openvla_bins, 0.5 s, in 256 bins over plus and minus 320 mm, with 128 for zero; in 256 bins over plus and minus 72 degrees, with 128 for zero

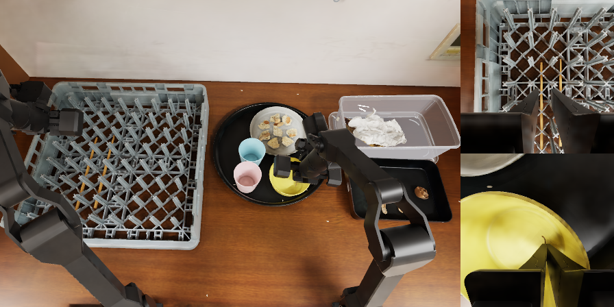R 200 79 835, -16 43 89, 98 17 10, 0. L -434 -67 712, 0 7 100, 100 3 -1, 13. Camera 805, -1 -44 -90

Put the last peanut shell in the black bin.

127 123 116 127 128 128 60 128 128 128 128 128 128 40
